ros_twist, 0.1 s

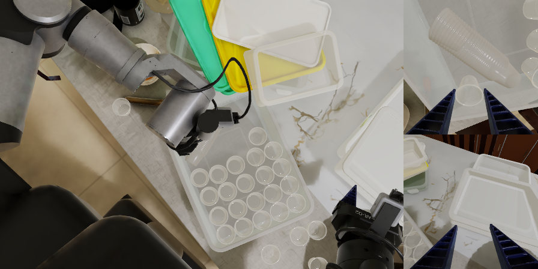R 430 -252 176, 76 21 -61, 33 -94 9, 55. L 277 128 44, 0 0 -100, -64 -77 0, 48. Camera 204 -4 965, 11 10 -99, 68 -74 0

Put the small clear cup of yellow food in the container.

right_twist: {linear: {x: 0.000, y: 0.000, z: 0.000}, angular: {x: 0.00, y: 0.00, z: 0.00}}
right_gripper: {position: 0.055}
left_twist: {linear: {x: -0.003, y: 0.006, z: 0.003}, angular: {x: 0.00, y: 0.00, z: 0.00}}
left_gripper: {position: 0.055}
